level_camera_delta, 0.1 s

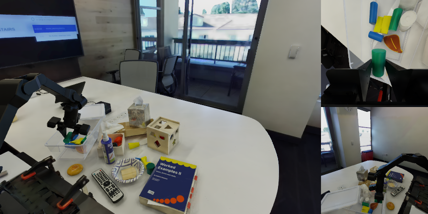R -485 514 723, -35 94 5, 94 34 7, 27. Camera 640, -1 43 90, 100 1 0

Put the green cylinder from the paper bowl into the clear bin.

R464518500495505504494
